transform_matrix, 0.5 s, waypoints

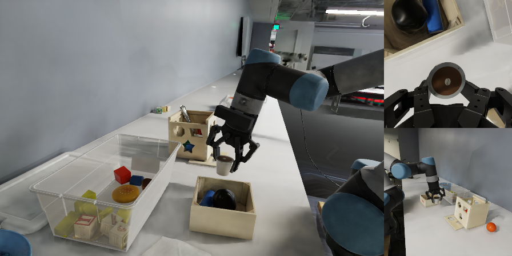R 357 -23 77, 21 1 -98, 94 -28 20, 44. Camera 302 620 361, 23 -93 -29, -96 -26 7
matrix: 0.276 0.939 0.207 0.357 0.959 -0.284 0.010 -0.023 0.068 0.196 -0.978 0.077; gripper: 0.044

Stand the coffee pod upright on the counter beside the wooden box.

matrix: 0.274 0.939 0.206 0.355 0.959 -0.283 0.012 -0.029 0.069 0.195 -0.978 0.064; gripper: 0.004
